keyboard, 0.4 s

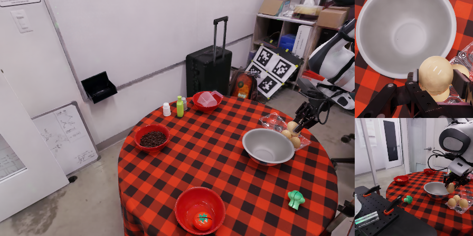R 442 580 646, -45 89 -2, 25 15 96, 45. Camera 709, -3 62 79, 100 5 0

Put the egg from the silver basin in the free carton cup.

> d34 f6 w11 i6 e1 j11 x40
